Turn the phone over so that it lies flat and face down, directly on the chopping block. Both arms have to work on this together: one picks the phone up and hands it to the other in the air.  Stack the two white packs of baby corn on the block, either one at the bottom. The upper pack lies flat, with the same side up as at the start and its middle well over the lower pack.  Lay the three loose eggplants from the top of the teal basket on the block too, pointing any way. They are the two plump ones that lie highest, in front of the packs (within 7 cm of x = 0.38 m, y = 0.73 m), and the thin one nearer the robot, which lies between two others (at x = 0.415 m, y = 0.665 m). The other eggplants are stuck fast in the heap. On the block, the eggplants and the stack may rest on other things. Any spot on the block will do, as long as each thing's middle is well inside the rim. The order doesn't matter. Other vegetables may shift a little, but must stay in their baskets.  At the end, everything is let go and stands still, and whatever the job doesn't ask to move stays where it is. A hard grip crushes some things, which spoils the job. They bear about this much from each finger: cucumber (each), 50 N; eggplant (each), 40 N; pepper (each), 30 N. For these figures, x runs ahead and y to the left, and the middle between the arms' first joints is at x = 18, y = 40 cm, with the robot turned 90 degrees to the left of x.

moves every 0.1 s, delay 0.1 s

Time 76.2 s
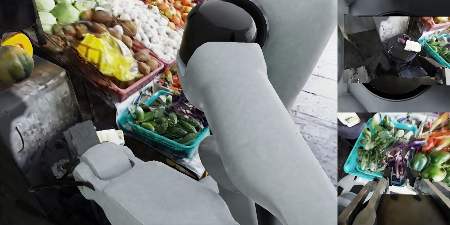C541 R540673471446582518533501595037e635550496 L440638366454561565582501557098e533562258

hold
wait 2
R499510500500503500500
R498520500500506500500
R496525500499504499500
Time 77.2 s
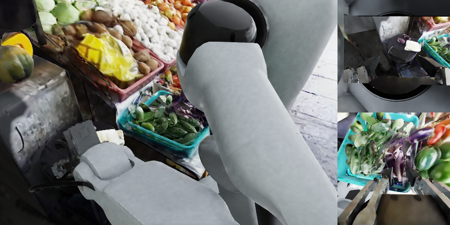C541 R537685472448582522539501592037e625561501 L440638366454561565582501557098e533562258

R496505503
R498502501500500500470
R499501500499500500470
R499500500499500500480
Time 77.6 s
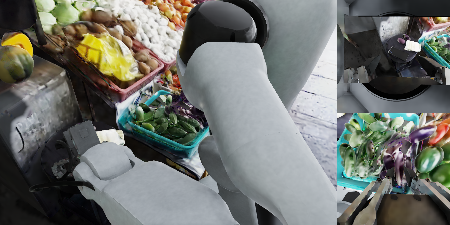C541 R536687472447582522539501592021e623563501 L440638366454561565582501557098e533562258

R499500502500500500492
R499500502501500500492
R499500502501500500492
R499488501
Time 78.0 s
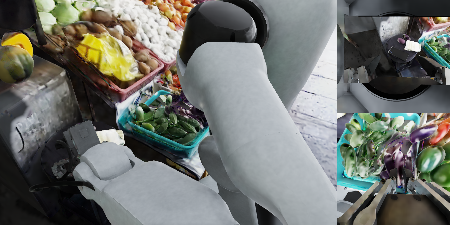C541 R536687472448582522539501592015e623563501 L440638366454561565582501557098e533562258

R500476501
R498468499e521482492
R496468498e521482491
R497480497
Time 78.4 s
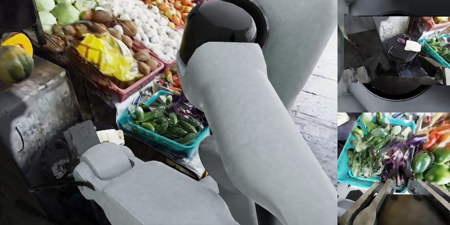C541 R536678474448583522539500592015e629558499 L440638366454561565582501557098e533562258

R498493497
R500500497
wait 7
R487498496500498500490
R475496492500495500490
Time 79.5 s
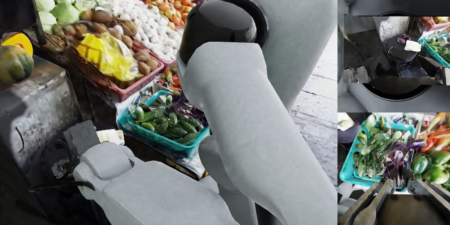C541 R535675472448583522539500592015e630556499 L440638366454561565582501557098e533562258

R465492491500494501490
R464493491500495500490
R463493490500494500490
R477494495500496500490
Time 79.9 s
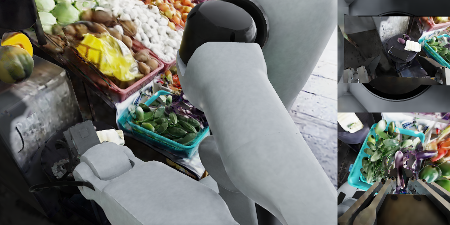C541 R525674468447583518532501595015e624561501 L440638366454561565582501557098e533562258

R478495498500497500490
R471496494500495500490
R462493492500494501490e479519503
R477496497501497500490e489513500
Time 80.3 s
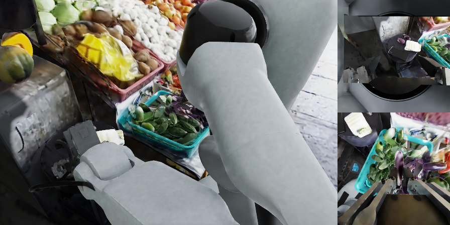C541 R512671464446584512524501597015e616566504 L440638366454561565582501557098e533562258

R477496496500497500490
R473498491500495499490
R463493492500495501490
R477496496
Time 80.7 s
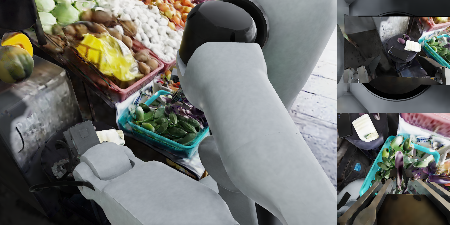C541 R501670460446584508517501598015e608572505 L440638366454561565582501557098e533562258

R477497496501497500490
R472499491501495499490
R463495490500494501490
R477498497500497501490
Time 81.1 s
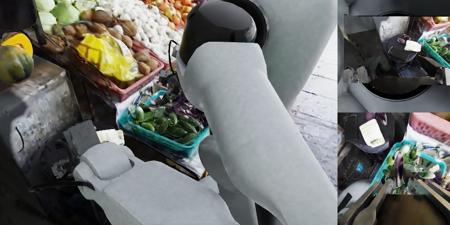C541 R490669455446584505511501599015e598576505 L440638366454561565582501557098e533562258

R477499496500498501490
R472500490500496501490
R465498487500495502490
R478500495
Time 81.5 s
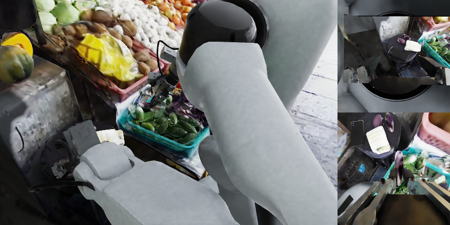C541 R481668452445583502506502600015e590579505 L440638366454561565582501557098e533562258

R478501494501498501490
R472502489500496501490
R466501486500495501490e465500497
R479501496e475494500
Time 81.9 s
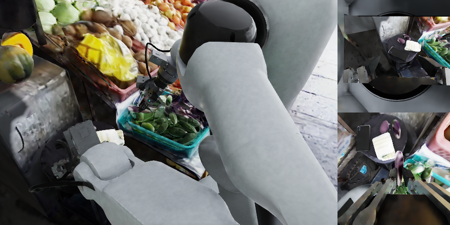C541 R469669446443582498499502600015e578582504 L440638366454561565582501557098e533562258

R480503493500498502490
R475506487500497502490
R469505484500496502490
R480503493
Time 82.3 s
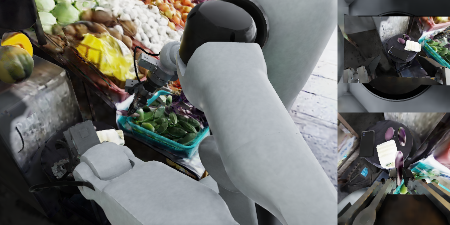C541 R459670440442581495495502600015e568582502 L440638366454561565582501557098e533562258

R480504494501498502490
R473506488501497503490e473499492
R469507482500496503490e469500489
R482506493
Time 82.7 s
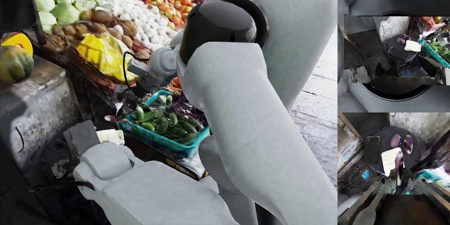C541 R450671435439579493491502600015e560583499 L440638366454561565582501557098e533562258

R481506494500499502490
R474507487500498503490
R471508482500497503490
R483507491
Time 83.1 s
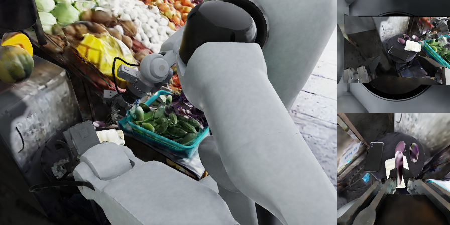C541 R439673428436576489486502599015e551585494 L440638366454561565582501557098e533562258

R482508493500498501490
R475509487500497502490
R470508483500497503490
R482507491
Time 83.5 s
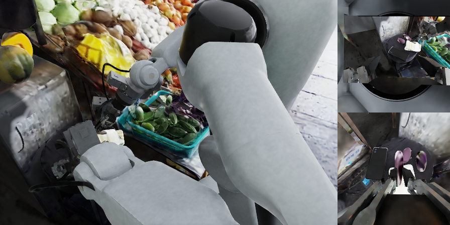C541 R430675422434574486482502598015e543587488 L440638366454561565582501557098e533562258

R483509493500498502490
R476512488500497502490
R473513485500497502490
R478518491e490516478
